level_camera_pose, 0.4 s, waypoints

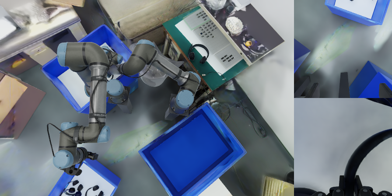R -374 1579 680, -7 99 -14, -46 -15 -87, 17. L -349 1060 -75, -1 100 1, -96 -1 26, 87. Camera 1375, 0 97 24, 100 0 0
R406895420493599486454485413017 L413765231499600501404499526087

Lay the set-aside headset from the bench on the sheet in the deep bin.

R407903420493599486454485413000
